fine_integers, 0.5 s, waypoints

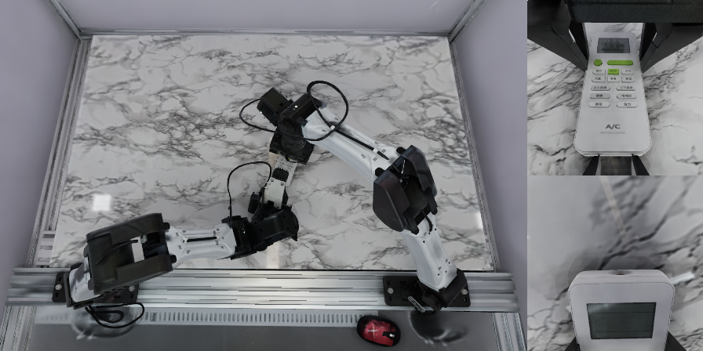R 350 -75 19, 6 0 -100, -35 -94 -2, 54. L 256 -42 13, 81 -29 -51, -34 -94 0, 21. Camera 20 -7 863, 30 0 -95, 1 -100 0
34954,-7473,1935,-30817,5531,-859,5434,25560,-4212,1265,25503,-4427,14538,2124

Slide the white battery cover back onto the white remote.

34661,-7366,1792,-30958,5413,-619,4406,24234,-3178,1272,25559,-4450,14594,2002
